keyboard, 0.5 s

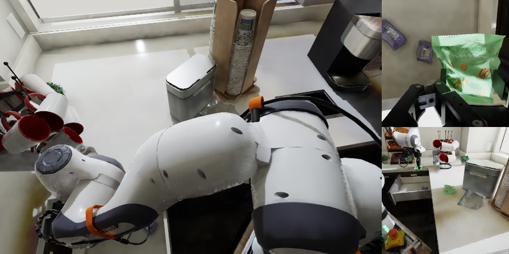R -333 705 184, -16 99 -2, -98 -16 -12, 62. Camera 789, -1 81 59, 100 1 0

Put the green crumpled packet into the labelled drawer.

> a5 f118 s4 x1
